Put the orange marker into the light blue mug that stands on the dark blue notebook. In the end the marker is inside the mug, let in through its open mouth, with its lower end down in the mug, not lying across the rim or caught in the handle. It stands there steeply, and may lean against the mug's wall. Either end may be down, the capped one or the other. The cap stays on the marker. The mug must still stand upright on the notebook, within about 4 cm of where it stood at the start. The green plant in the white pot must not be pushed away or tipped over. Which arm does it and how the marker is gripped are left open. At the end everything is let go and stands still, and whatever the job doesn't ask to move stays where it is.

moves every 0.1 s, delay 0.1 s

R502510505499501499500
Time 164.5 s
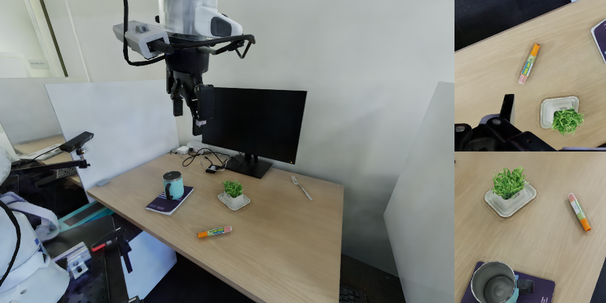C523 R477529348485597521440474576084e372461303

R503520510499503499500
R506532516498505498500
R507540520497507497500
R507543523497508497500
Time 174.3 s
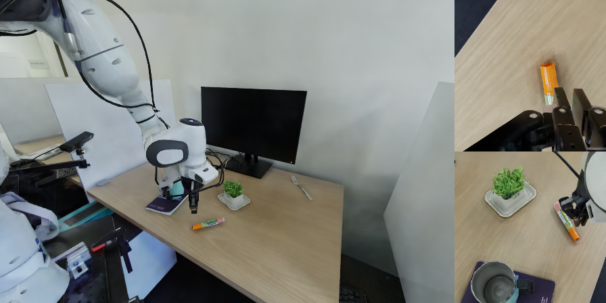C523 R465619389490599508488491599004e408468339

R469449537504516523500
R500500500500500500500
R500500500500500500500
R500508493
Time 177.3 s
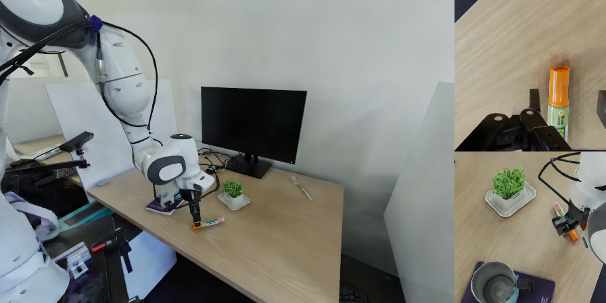C523 R468635388505600501468501595047e416476349

R501512499501500497500
R501508500501501497500
R502507500501501497500
R502507501501501497500
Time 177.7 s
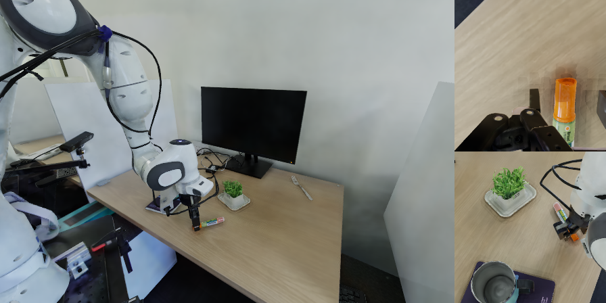C523 R467639387505600501468501595047e418478351

R502508501501501497500
R502507502501501497500
R502504502501501497500
R503502502501501497500
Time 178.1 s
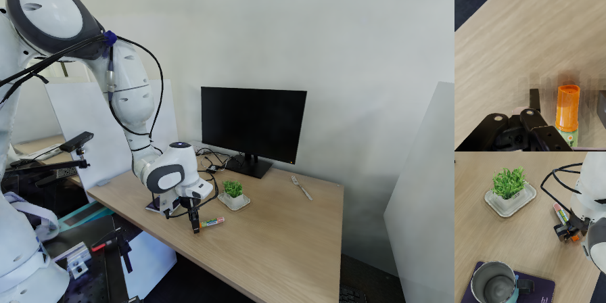C523 R467641387505600501468501595047e419480353

R503500502502501497500
R504499502502501497500
R504499502501501497500
R502499501
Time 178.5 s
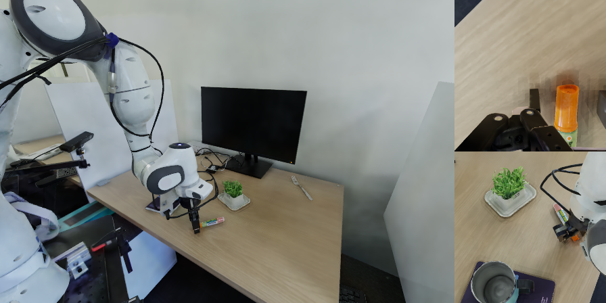C523 R467642387506600502468500595047e419480353

hold
hold
hold
R499500498
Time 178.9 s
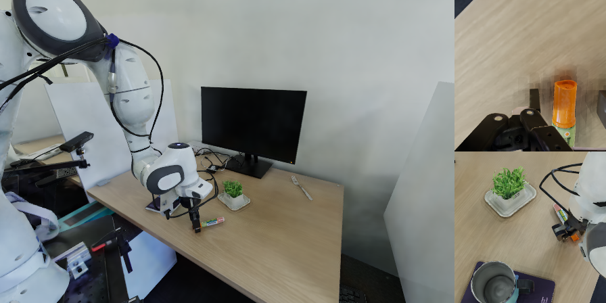C523 R468642388508600502469501595047e419481354

R499500498
R499499498
hold
hold
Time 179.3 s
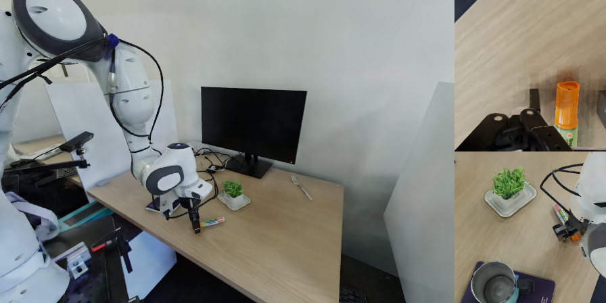C523 R468642387508600502469501595047e419481354

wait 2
R500498500501500500485
R501497501501500500485
R501497500500500500460
R500497500500500500466
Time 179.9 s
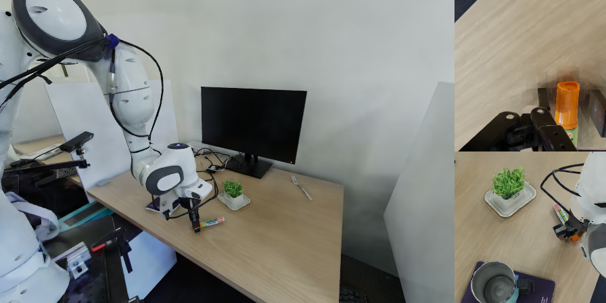C523 R468642387508600502469501595033e419481354

R500497500500500500468
R500497500500500500475
R500497500500500500482
R500497500500500500482
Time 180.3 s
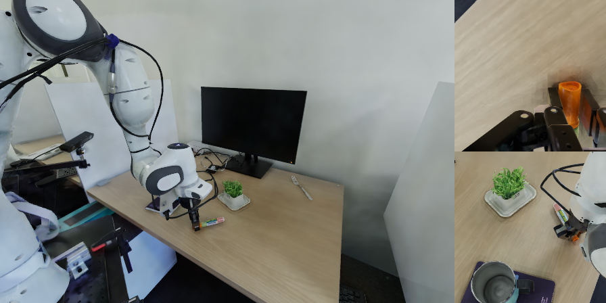C523 R468642387508600502469501595018e419481354

R500497500500500500482
R500498500
hold
hold
hold
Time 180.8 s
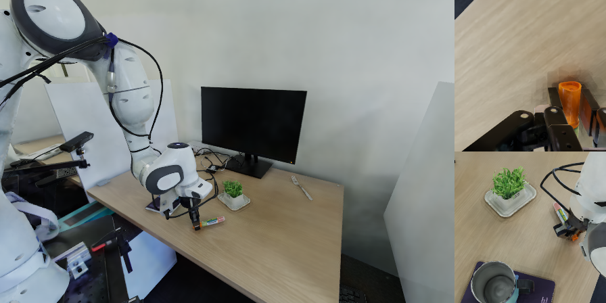C523 R468641387509600502470501595018e418480353

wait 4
R499493500500500501490
R499486501500500502490
R493468507501503507490
R487452513502506511490
R481440522504509515490
R478434527505510517490
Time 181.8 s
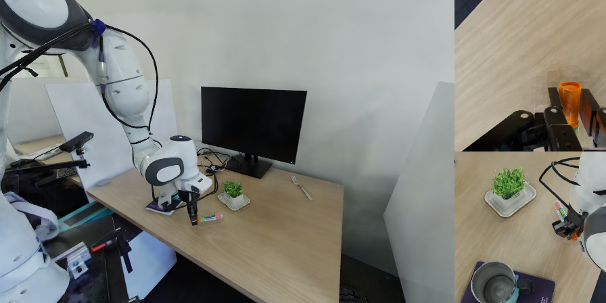C523 R465634390501600502474498597018e414475349

R477437531505511518490
R476442532505512519490
R477449533505512520490
R479455533504513520490
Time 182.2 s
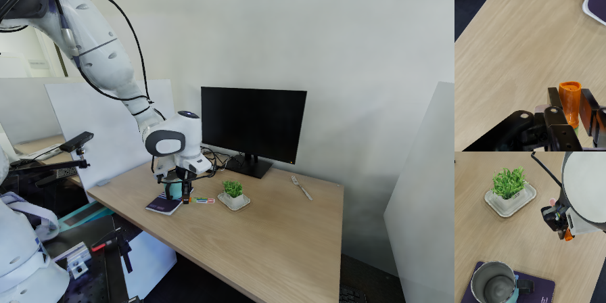C523 R456615399483598508488490599018e405467339

R482460532504514521490
R484463532504515521490
R486465532503516521490
R488467533502516521490
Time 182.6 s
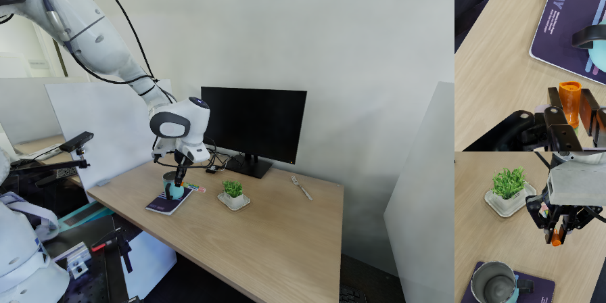C523 R448602408464592517503483599018e402465337

R489469533502516521490
R490471533502516521490
R493476529501515519490
R496482525501513517490
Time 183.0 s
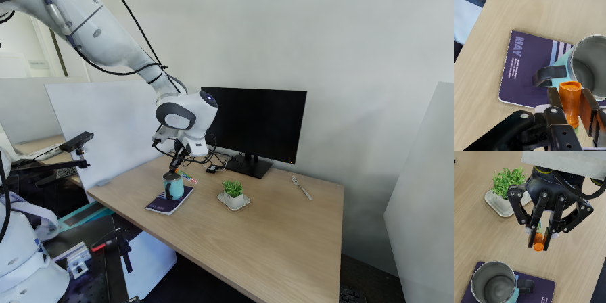C523 R441591417449582527520481596018e402465336

R501492517499509512490
R506500511498506508490
R508505507497504505490
R509506505497504504490
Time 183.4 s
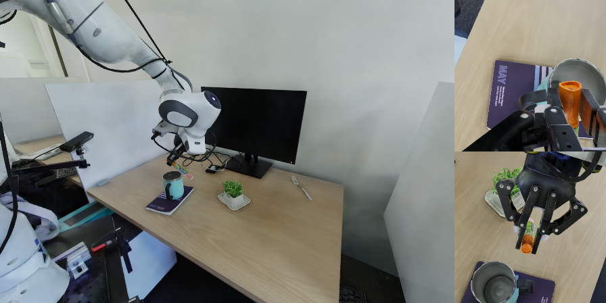C523 R439586421443576532528481594018e402466336

R509506505498504503490
R509505504498503503490
R508505503498502502490
R506504502
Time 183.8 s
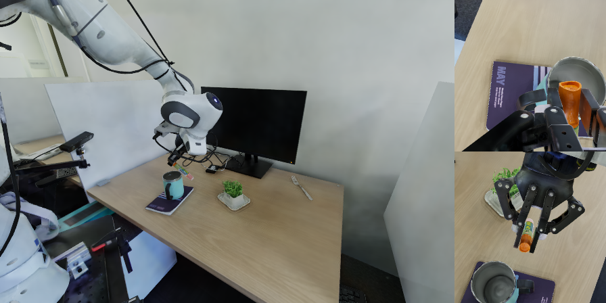C523 R440587422443575533531483593018e404466337

R503503501
hold
hold
R499499497
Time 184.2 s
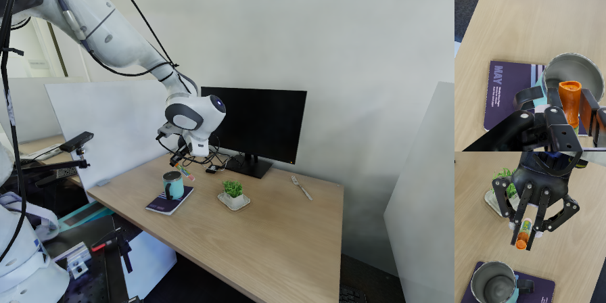C523 R441588423442574533533484593018e406467338

R500499497
R500499496
R500499497
R500499497
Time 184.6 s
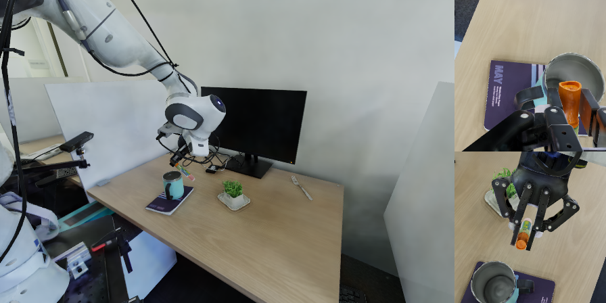C523 R441588423442574533532484593018e406467338

R500498498
R499498499
R499498499
R499498499
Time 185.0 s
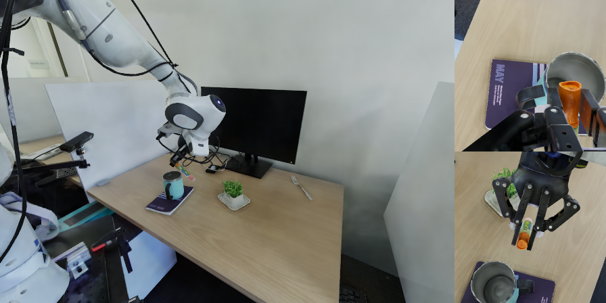C523 R441588423442575532532484594018e406467338

hold
hold
hold
R499501498
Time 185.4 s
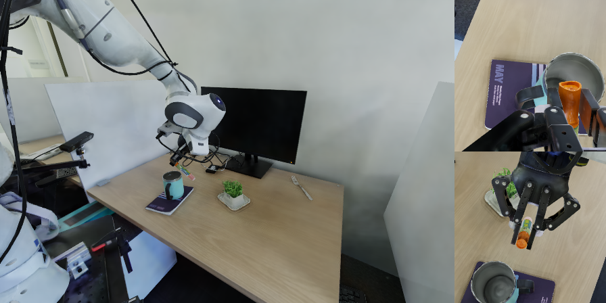C523 R441587423442575532532484594018e406467338

R499502498
R496496504500504504490
R492491511501507508490
R488484520503511514490
R485479529505513518490
R484479533505515520490
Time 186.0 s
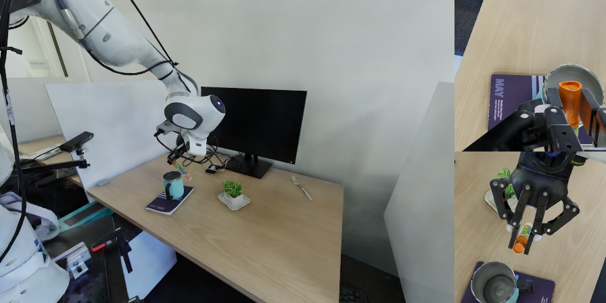C523 R438585425438570535538487592018e406467338

R485480536506516521490
R483486539506516522490
R480492540506516523490
R477505539505515521490
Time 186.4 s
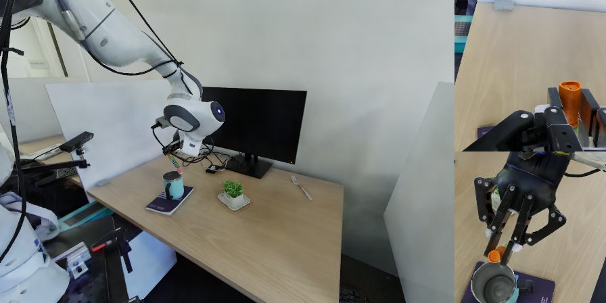C523 R432578433432555548553492584018e407468339

R475515538505514520490
R482530529503510514490
R491542521502507508490
R501550513502504503490
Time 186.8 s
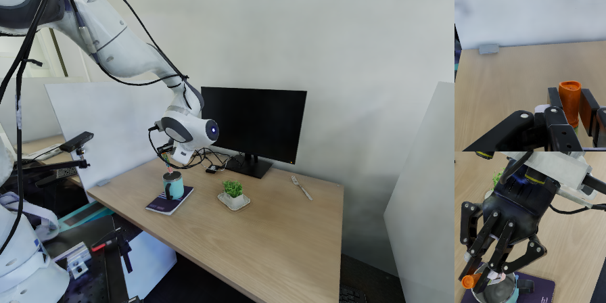C523 R424581441428541556562501578018e411470342

R508553510503504500490
R510542510503503499490
R512538511503503499490
R514534511503503499490
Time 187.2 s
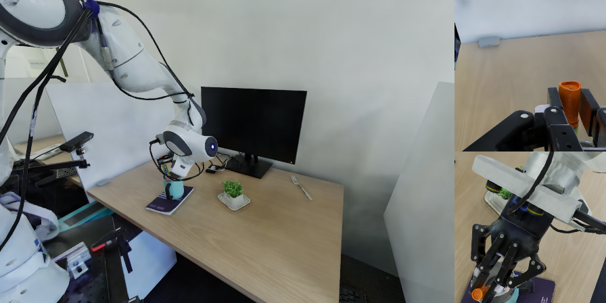C523 R422593440428540557563503578018e417475346

R514532511503503498490
R513530510503503498490
R512525511503503498490
R511522510503503498490
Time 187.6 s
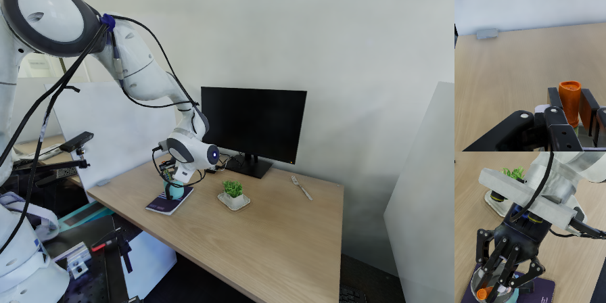C523 R423599440428539557563503578018e421479348

R511521510503503498490
R511521510503503498490
R510521510503503498490
R510521510503503498490
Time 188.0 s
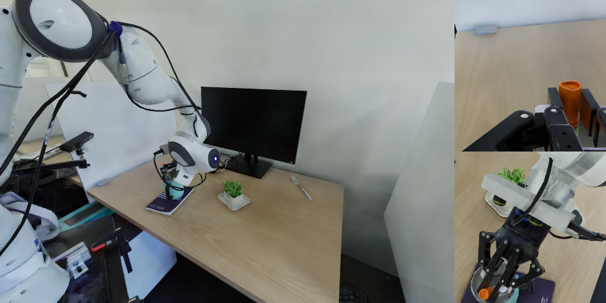C523 R424602440428539557563503578018e423481350

R510522509503503498490
R510519509502503498490
R510516510502503498490
R509514510502503498490
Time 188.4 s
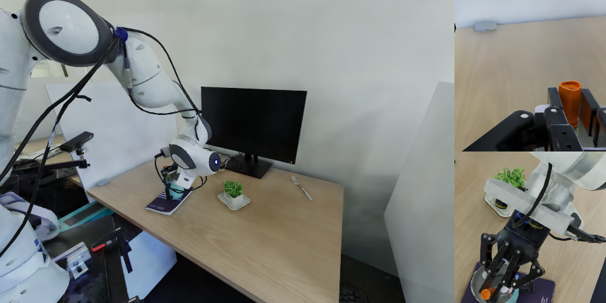C523 R424605440427539557563503578017e424482351

R509512510503503497490
R508512509502503497490
R508512509502503497490
R506510508502503498490
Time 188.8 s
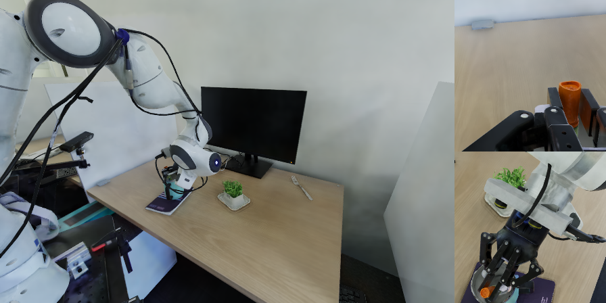C523 R425606441428539558564502577017e425483351

R503508506
R502505504
R501502502
hold
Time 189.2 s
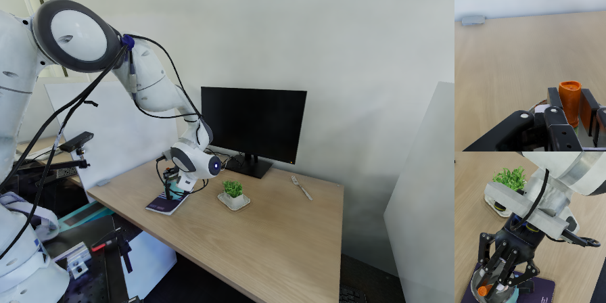C523 R427609442430539560565500576017e426484352

R500498500
R500498499
R499498498
R499498498
R499498498500500500520
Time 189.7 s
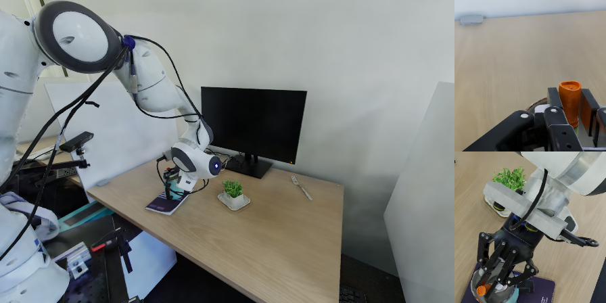C523 R427609443430539560565500576017e426485352

R499498498500500500520
R499498499500500500520
R499498499500500500512
R499498499
